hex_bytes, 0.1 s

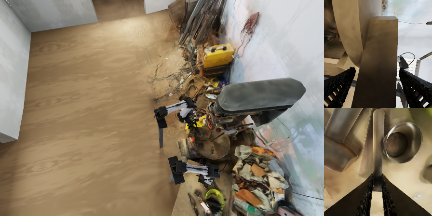R 422 1841 184, 10 99 -4, -42 1 -91, 19. L 351 1569 640, 59 17 -79, 11 -99 -13, 94. Camera 1599, 0 87 50, 100 0 0

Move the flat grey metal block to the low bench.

82C7F27857FD8337FFFFF8078007FD800800800000
